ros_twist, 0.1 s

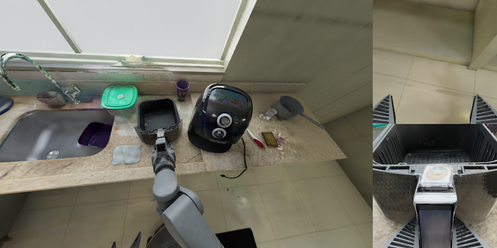R 818 -59 24, 71 -4 -70, -5 -100 0, 50. L 427 225 -235, 48 -1 -88, 1 -100 2, 119. Base. Camera 596 -67 625, 45 -23 -86, -29 -95 10

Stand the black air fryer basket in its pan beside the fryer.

right_twist: {linear: {x: 0.004, y: -0.001, z: -0.013}, angular: {x: 0.00, y: 0.00, z: 0.00}}
right_gripper: {position: 0.008}
left_twist: {linear: {x: 0.000, y: 0.000, z: 0.000}, angular: {x: 0.00, y: 0.00, z: 0.00}}
left_gripper: {position: 0.119}
cmd_vel: {linear: {x: 0.000, y: 0.000}, angular: {z: 0.00}}
